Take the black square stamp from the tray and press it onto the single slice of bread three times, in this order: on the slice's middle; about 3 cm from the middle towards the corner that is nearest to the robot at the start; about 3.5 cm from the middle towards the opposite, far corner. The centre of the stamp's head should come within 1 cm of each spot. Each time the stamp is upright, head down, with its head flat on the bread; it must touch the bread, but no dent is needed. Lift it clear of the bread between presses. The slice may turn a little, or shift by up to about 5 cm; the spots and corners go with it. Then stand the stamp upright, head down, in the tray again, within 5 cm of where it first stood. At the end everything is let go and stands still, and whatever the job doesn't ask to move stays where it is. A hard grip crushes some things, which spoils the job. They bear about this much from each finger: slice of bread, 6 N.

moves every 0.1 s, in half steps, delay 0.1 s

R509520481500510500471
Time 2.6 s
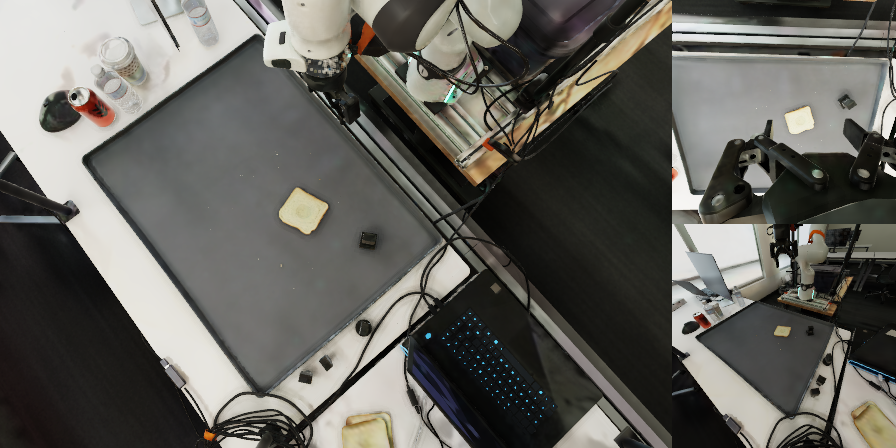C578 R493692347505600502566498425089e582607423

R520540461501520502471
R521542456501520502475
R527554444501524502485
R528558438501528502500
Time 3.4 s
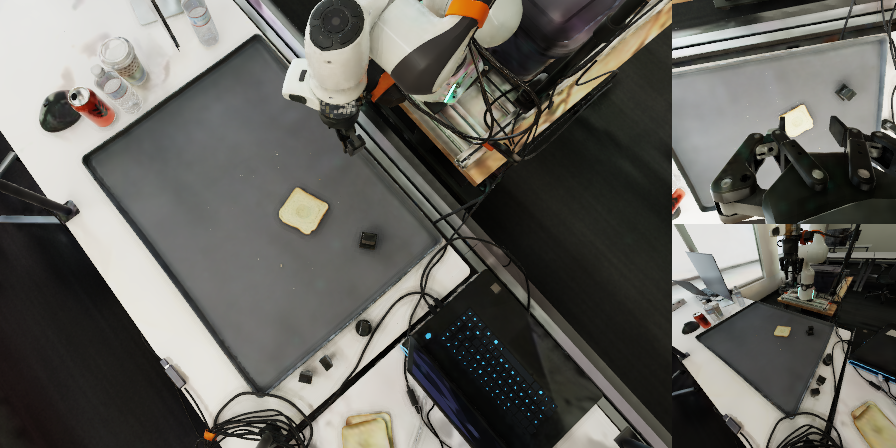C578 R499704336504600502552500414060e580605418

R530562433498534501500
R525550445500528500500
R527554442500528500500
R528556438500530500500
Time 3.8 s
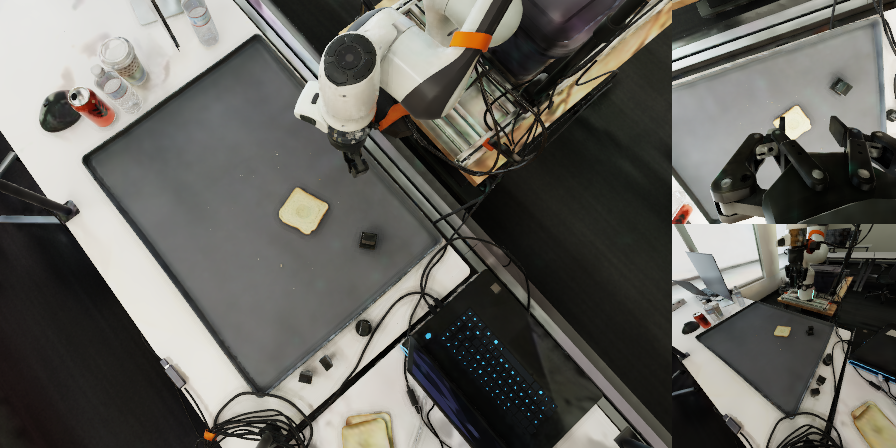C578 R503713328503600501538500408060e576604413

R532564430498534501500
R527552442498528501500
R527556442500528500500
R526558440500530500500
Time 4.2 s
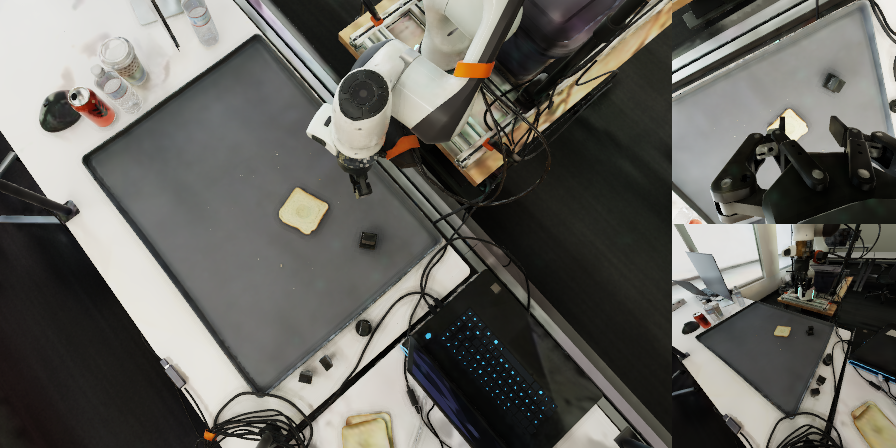C578 R507721320502600501525500403060e571603407

R528564433500534500500
R521552444500528500500
R519556442501528502500
R514560442501530502500
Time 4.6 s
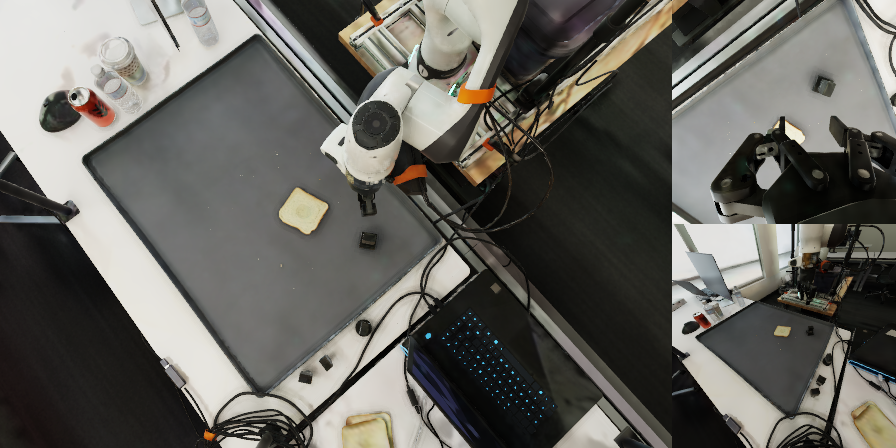C578 R512729313502600500512500401060e566603400

R516566435501532502500
R511556445501526502500
R511562445501528502500
R509564445501528502500
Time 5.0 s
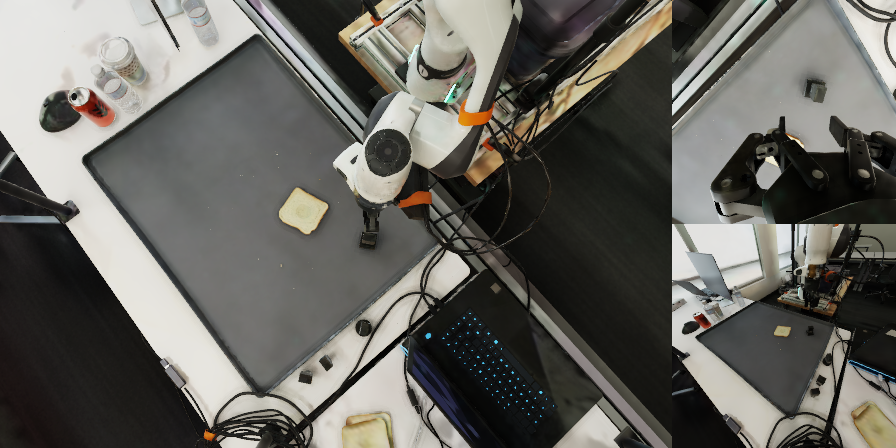C578 R515738306501600500498500400060e559604393

R510566447500530500500
R510564449500526500500
R507558458499518498500
R504550465500512500500
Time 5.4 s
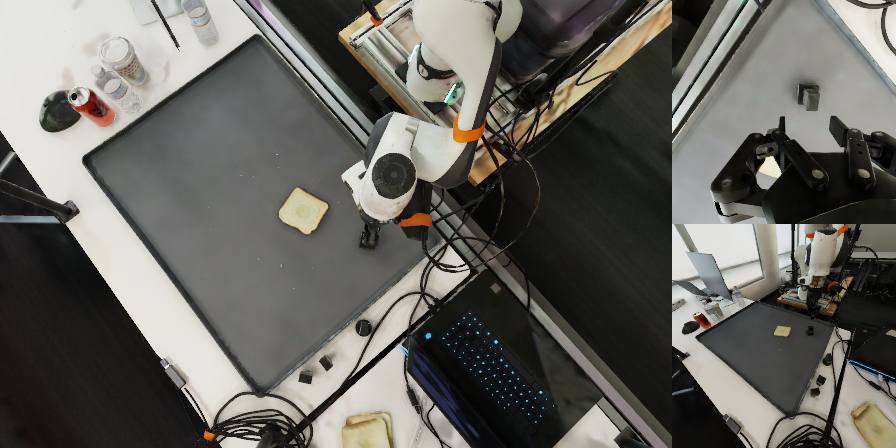C578 R517747301500600500486500401060e550607386

R502540472500508500500
R501532475
R500526477
R498522480
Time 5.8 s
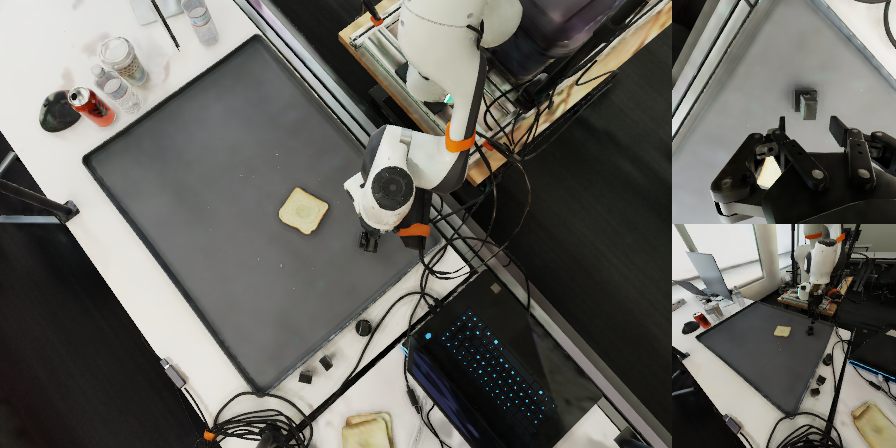C578 R518753298501600501483501402060e545609381

R499520482
R497520484
R497520484
R496514487
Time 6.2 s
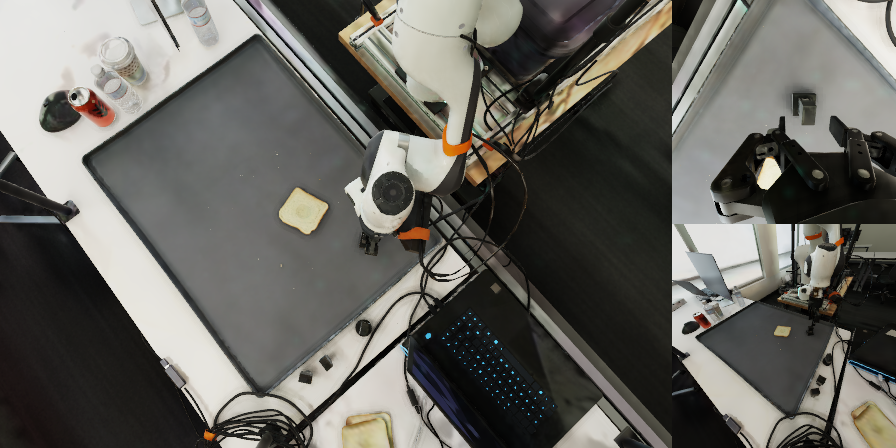C578 R519756297501600501482501402060e542611379

R496508487
R494504487
R495502489
R495502489
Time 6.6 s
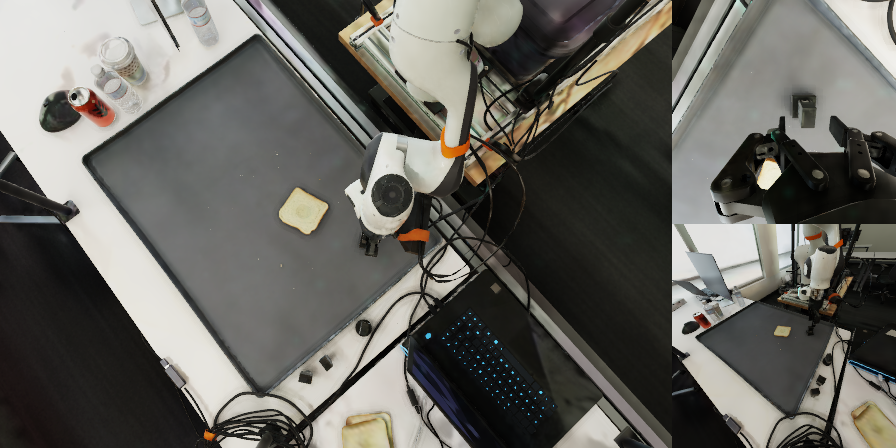C578 R519757297501600501482501402060e541611378

R495502489
R497502490
R498502494
hold
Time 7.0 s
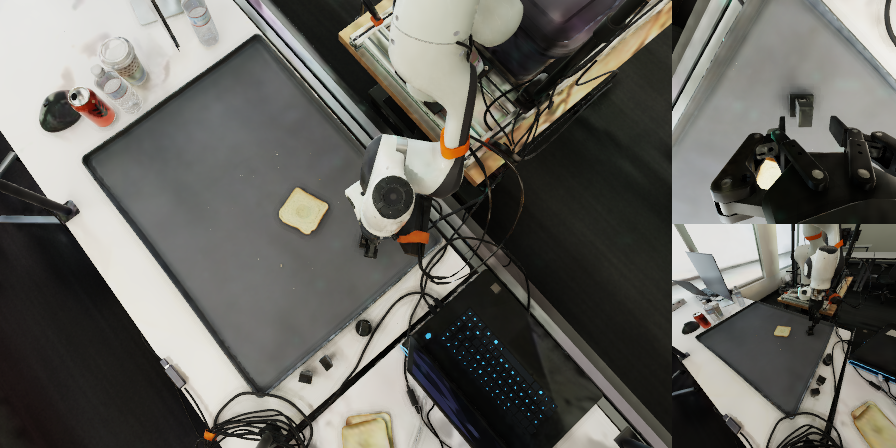C578 R519757296500600500481500402060e541612378

hold
hold
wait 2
R498518501
R498536499
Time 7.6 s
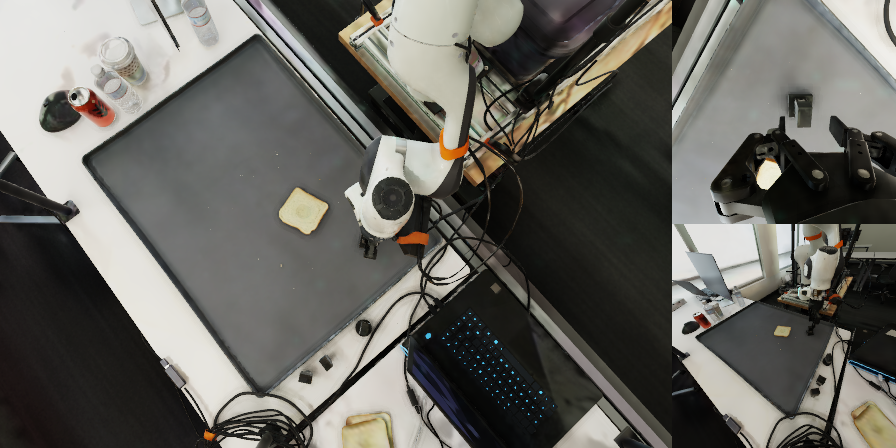C578 R518758296500600500481500402060e540612377

R498548501
R500544500
R501540498
R499532496
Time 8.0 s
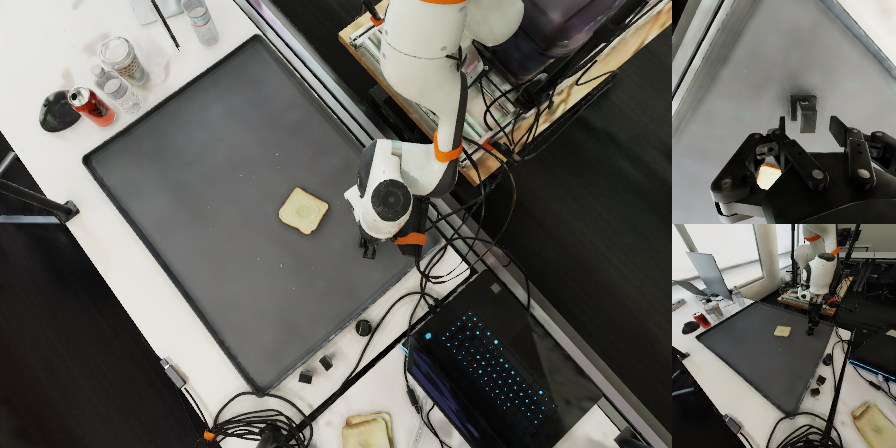C578 R518763296500600500481500402060e538614374

R498526494
R499522496
R501520496
R501520496
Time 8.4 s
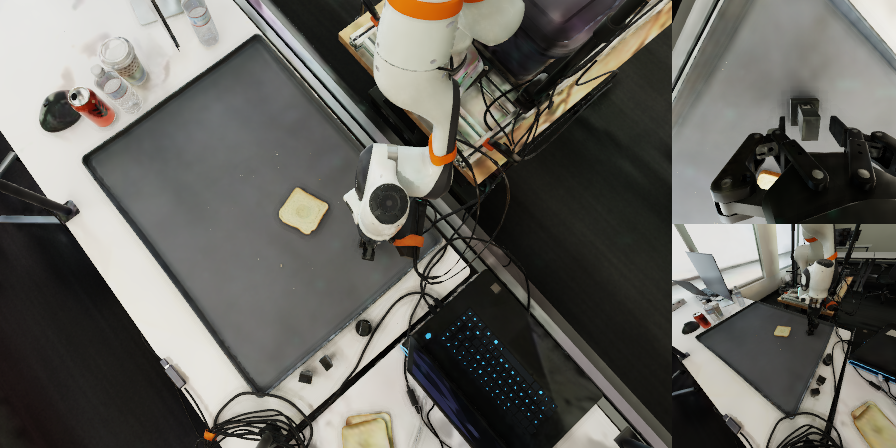C578 R518768296500600500481500402060e535616371

R501520496
R499514496
R499508498
hold
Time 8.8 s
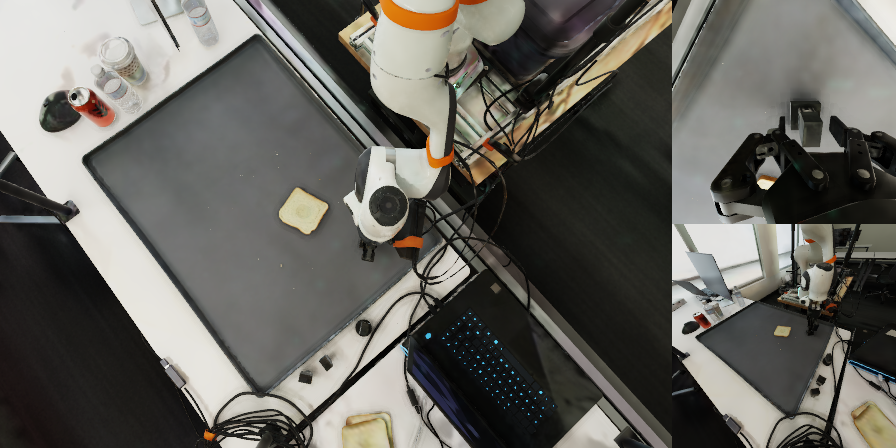C578 R518770296500600501481501402060e534618370

hold
hold
hold
R499498498500500500460
R500500500500500500460
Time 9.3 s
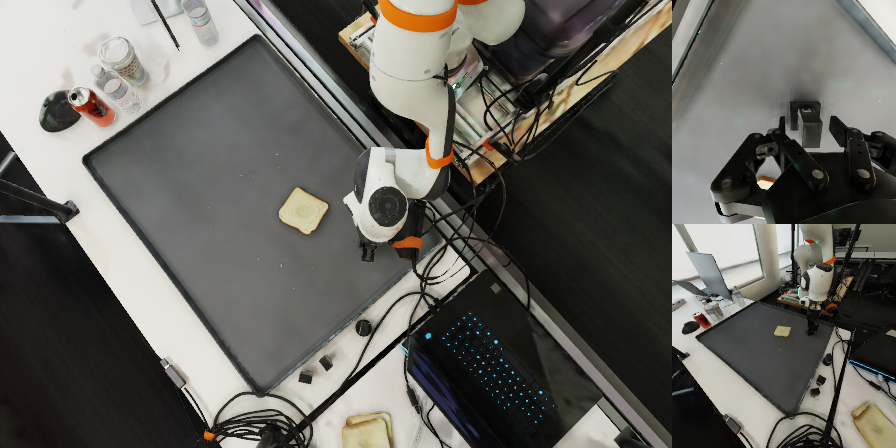C578 R518770296500600500481500402058e534618369

R500500500500500500460
R500500500500500500460
R500500500500500500464
R500500500500500500475
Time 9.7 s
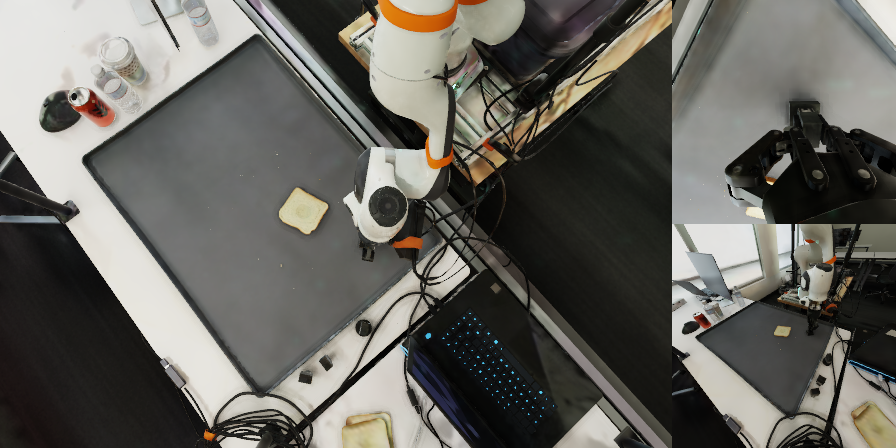C578 R518770296500600500481500402025e534618369

R500500500500500500480
R500500500500500500480
R500500500500500500480
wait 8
R498480501
R499458502
R484428509
R472402519
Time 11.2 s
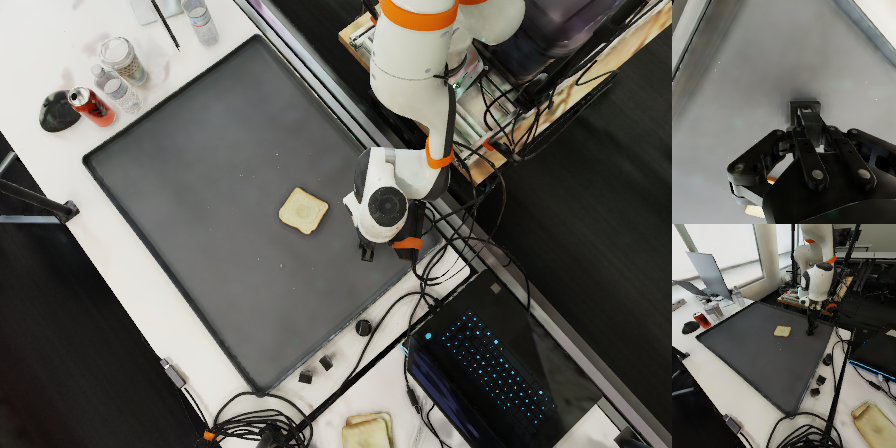C578 R517769295500600499481499402020e535617370

R449404538
R432418553
R431442562504496499490
R430466568505496496490
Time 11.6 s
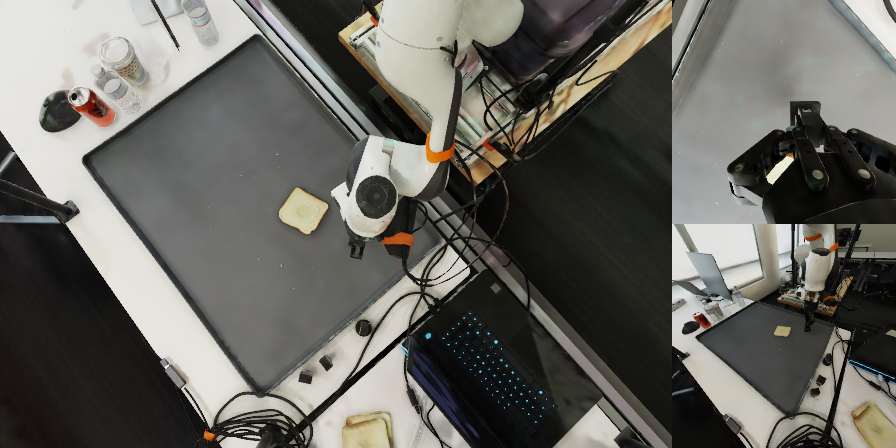C578 R511758295499600498480498402020e538613376

R430482568505496494490
R434490565505496494490
R429492564505496494490
R426492561503496497490
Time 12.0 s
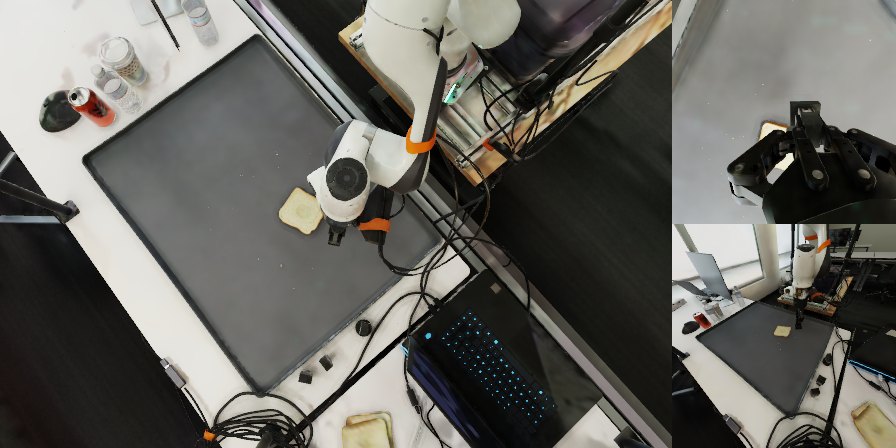C578 R497755303499600499480498402020e537611381

R427492557503496497490
R428500552503496495490
R434506544503496495490
R442512538503496495490
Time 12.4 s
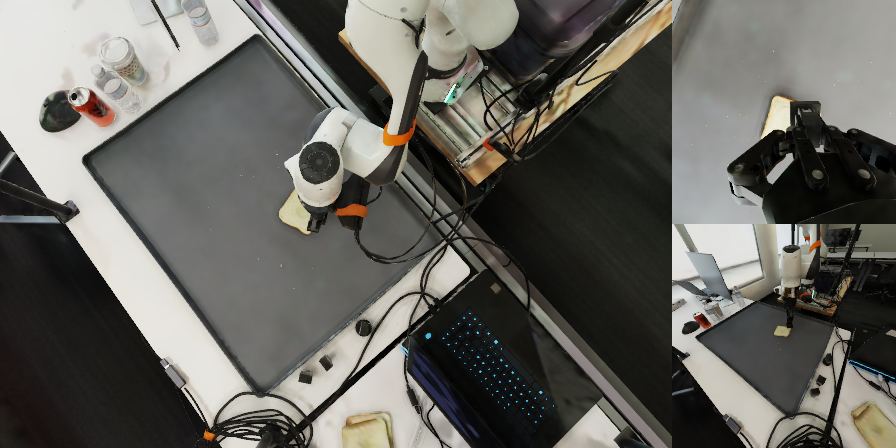C578 R485755310498600500480499402020e535612383

R452516529502496493490
R470514517500496494490
R479520513500496494490
R488522508501496496490
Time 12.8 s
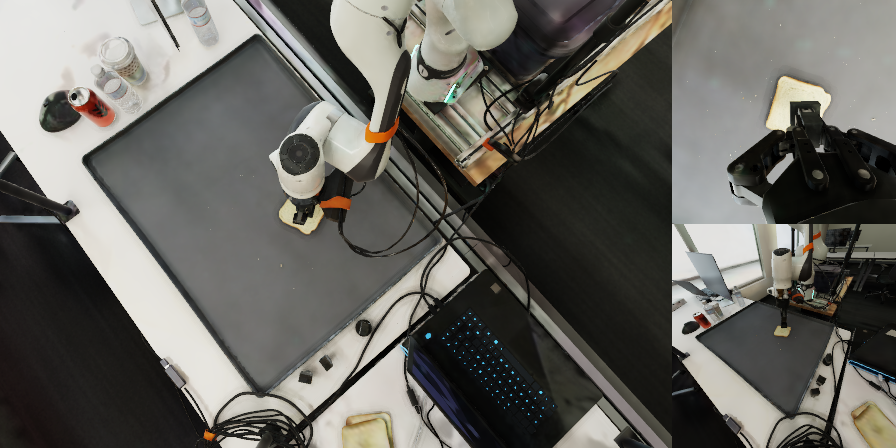C578 R478757315498600500479500402020e532613383

R490524507501496496490
R489524505499494496490
R487522504499494498490
R487522504499494498490
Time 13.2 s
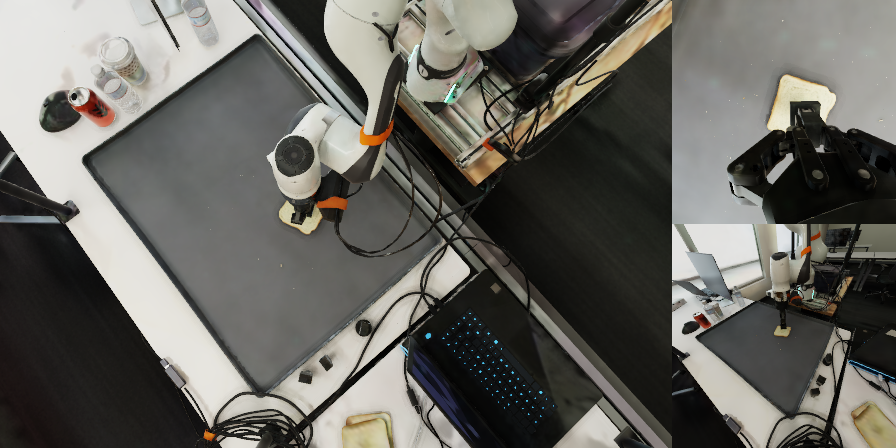C578 R477760315500600501479501402020e529614382

R487520504
R488518503
R490512503
R492506502
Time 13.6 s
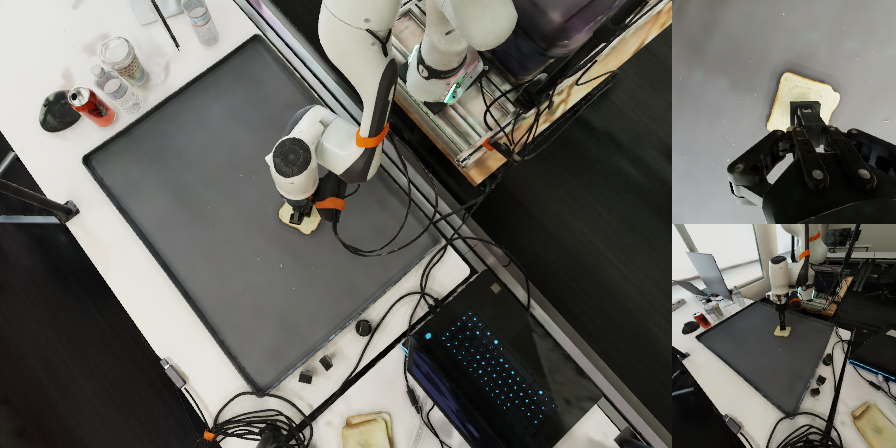C578 R476763316500600501479501402020e527616381

R492502502
R494500502
R494500502
R496502501
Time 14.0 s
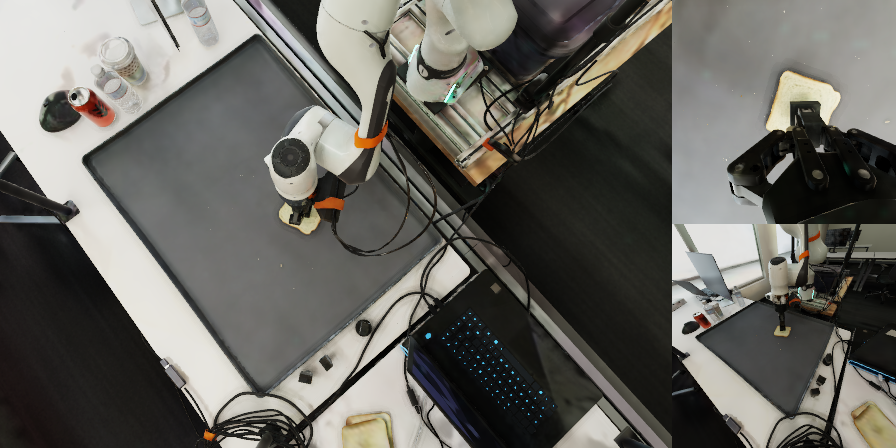C578 R475763316500600501480501402020e526616381

R497502503
hold
hold
R503500497
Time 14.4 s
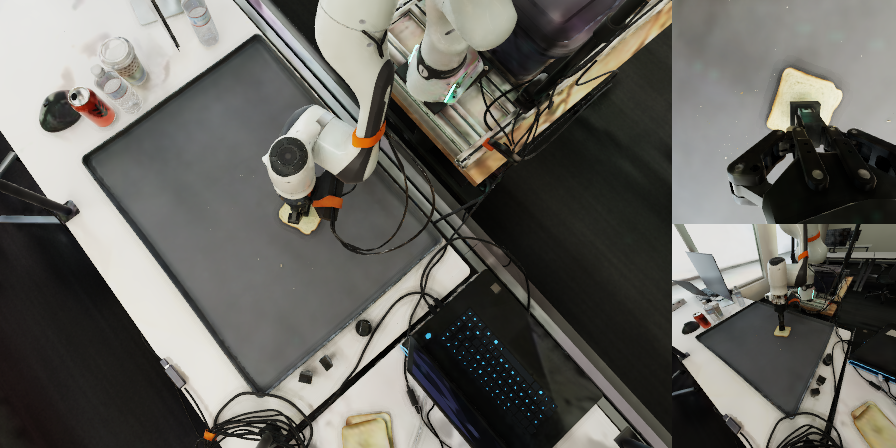C578 R474764317500600501481501402020e526616381

R505498494
R505498496
R503498497
hold
hold
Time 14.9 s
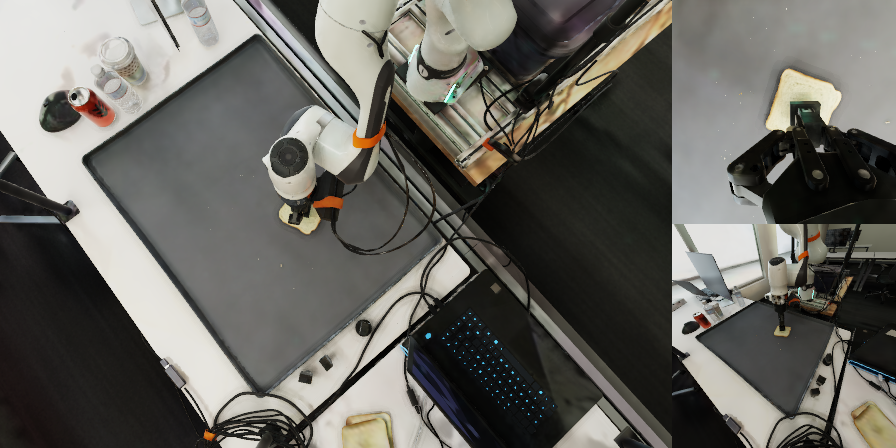C578 R475764316500600501482501402020e526616381

hold
R500508500
R499514498
R498514499
R498518499
R496520499
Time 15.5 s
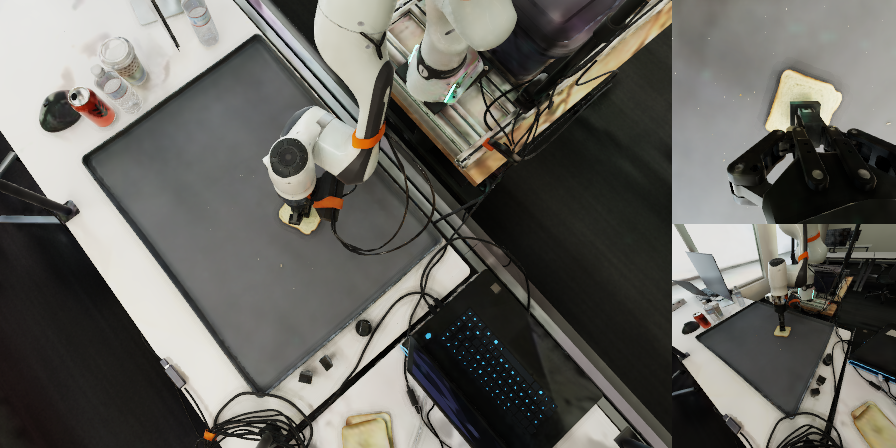C578 R475765316501600500482500402020e525617381

R496520501
R494520502
R493518504
R493514504
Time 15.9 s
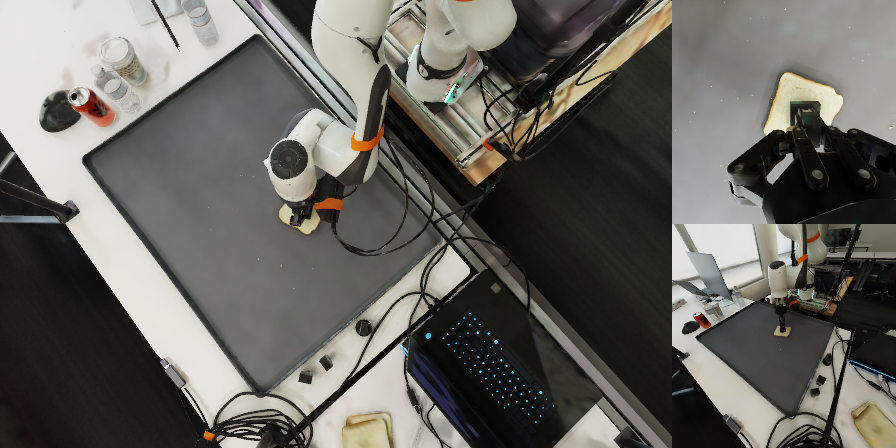C578 R476767315502600500482500402020e524618380

R493508504
R493506504
R493504504
R493504504
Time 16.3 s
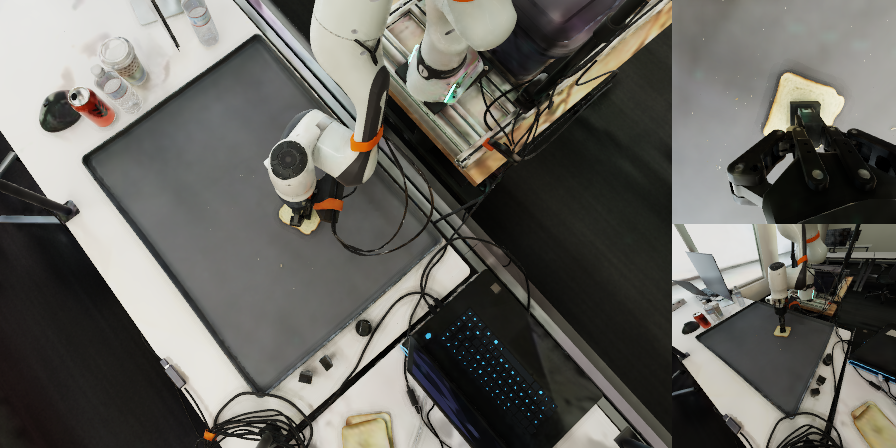C578 R475768316502600500482500402020e523619380

R494504502
R498504501
hold
hold
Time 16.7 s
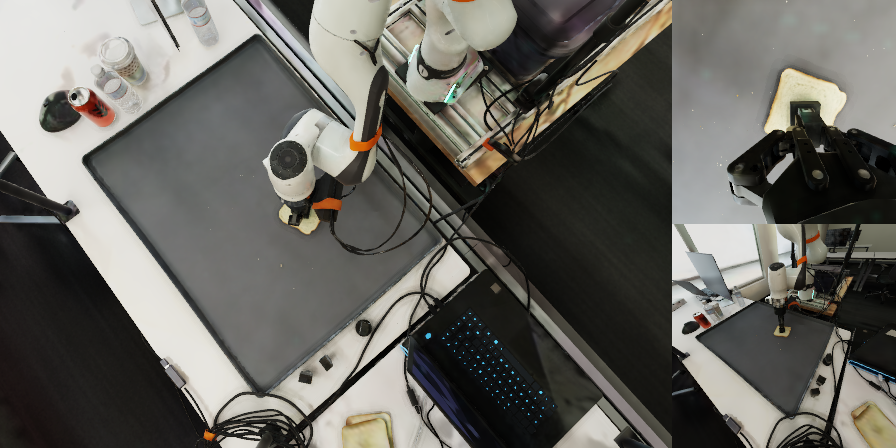C578 R474768316501600500481500402020e523619379

hold
hold
hold
hold
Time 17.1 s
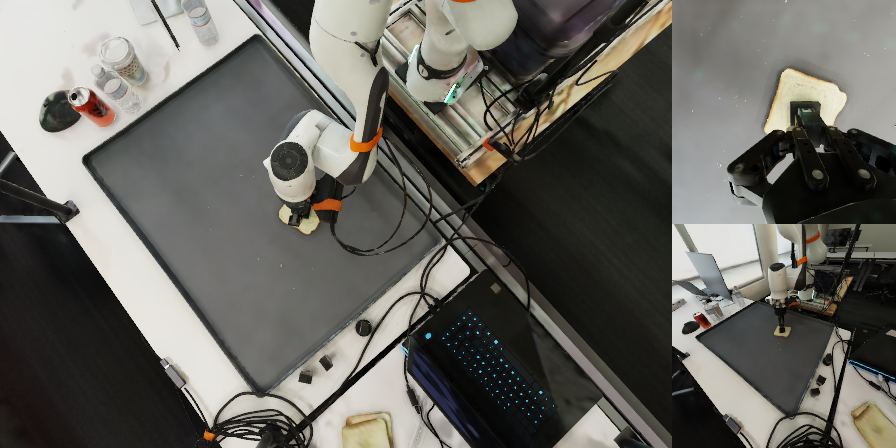C578 R474769316500600501481501402020e523619379

R506478505
R509458510
R515444510
R524432512
R542446517
R557462523
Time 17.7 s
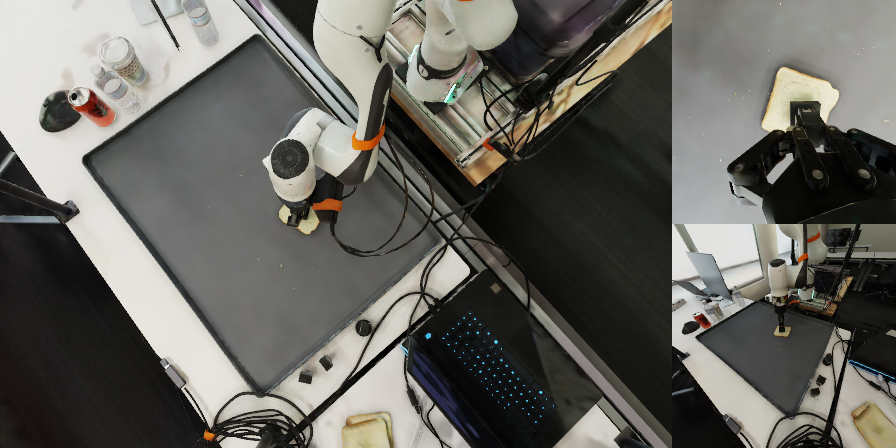C578 R474764315499600499481499402020e525617380

R553490526
R545506524
R532508518
R520510513
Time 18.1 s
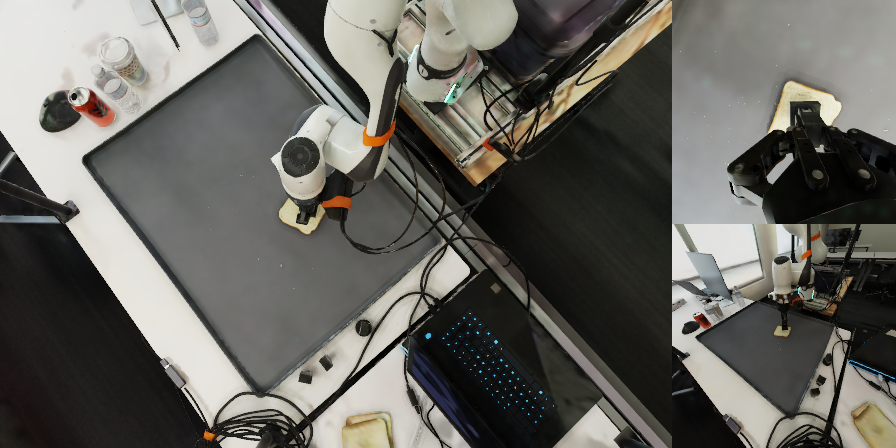C578 R480764316500600501482501402020e528615381

R511512509
R509516508
R504516507
R504516507
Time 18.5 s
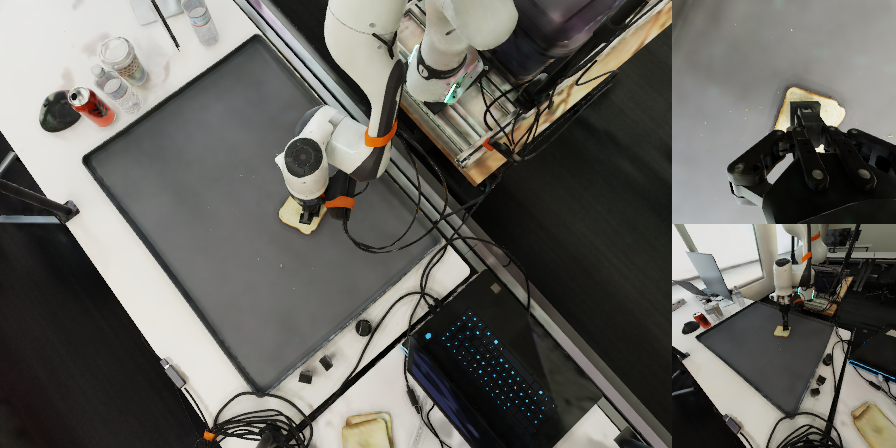C578 R481766317501600501481501402020e528616381

R504516507
R502512506
R502508506
R502502506
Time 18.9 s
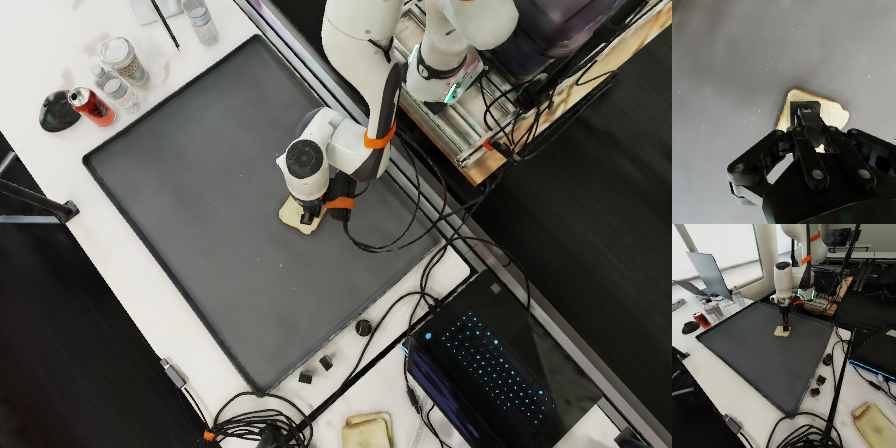C578 R482768317501600500481501402020e526617380

R502500506
R502500506
R502500506
R502500506
R502500506
R502500506
R502498506
R502498506
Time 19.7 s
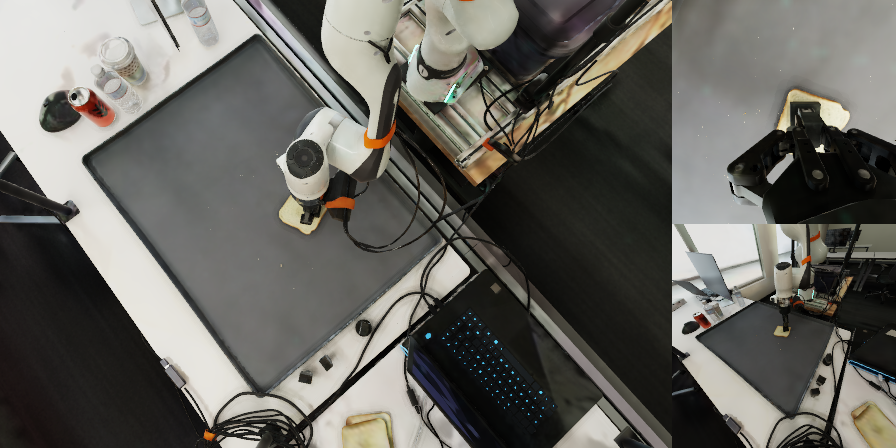C578 R482769317501600500481500402020e526617379

R501498504
R503498503
R503498503
R503498503
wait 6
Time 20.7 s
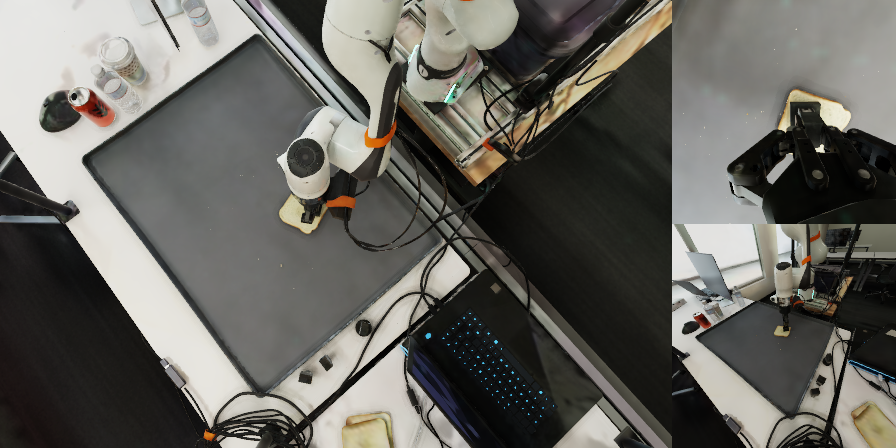C578 R482769318501600501481501402020e527616380

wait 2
R503476503
R509454508498502501490
R492442502
R476436497
R449452488
R430472483
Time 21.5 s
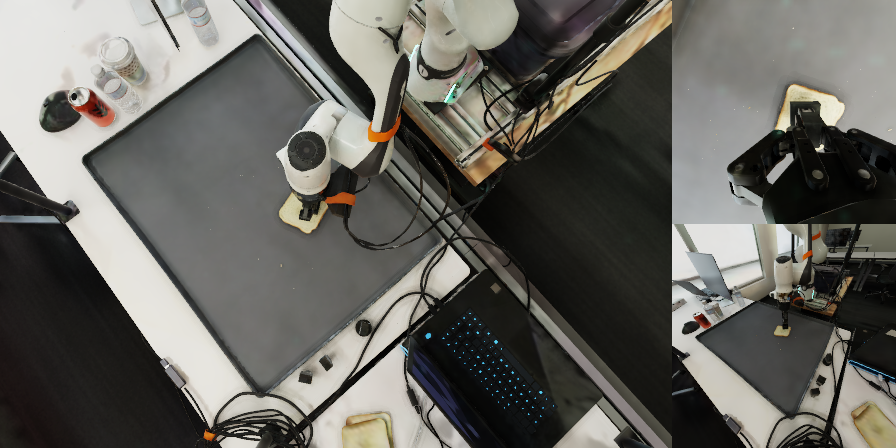C578 R480762318498600500480499402020e530614382

R425490478
R437504477500496494490
R450522477502496493490
R461534480502496491490
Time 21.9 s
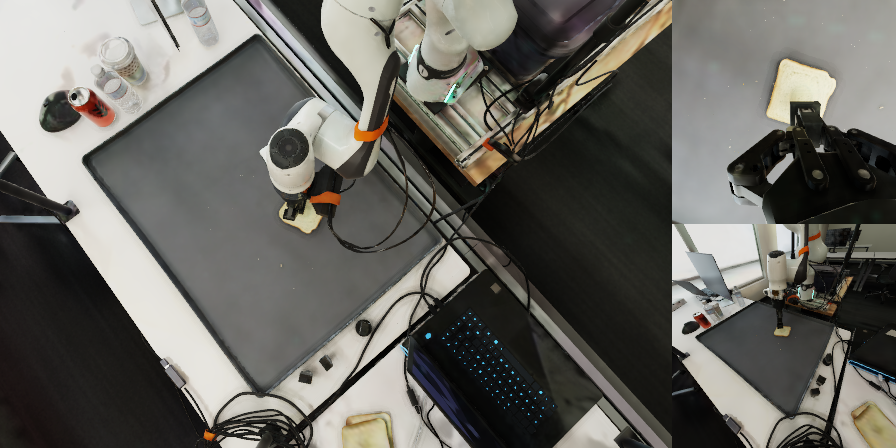C578 R471759317497600499479499402020e529614383

R468538482502496493490
R475538485502496493490
R480534487501496496490
R482532489501496496490
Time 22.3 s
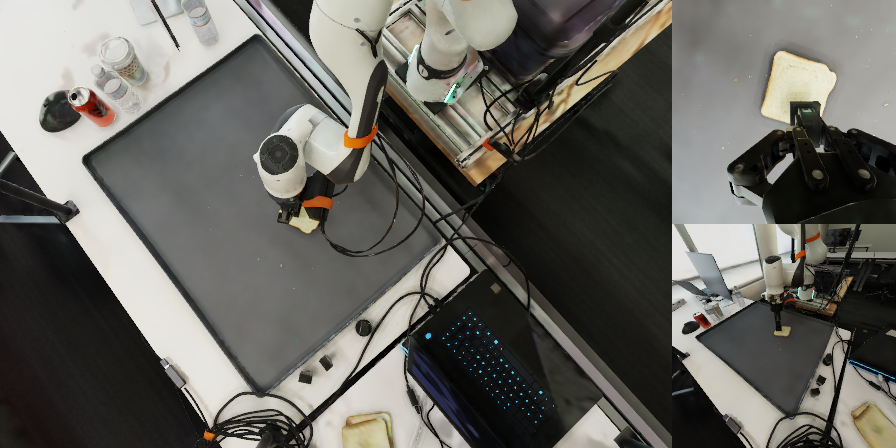C578 R469763316499600500479500402020e525617381

R484526488
R483526486
R483526484
R485526484
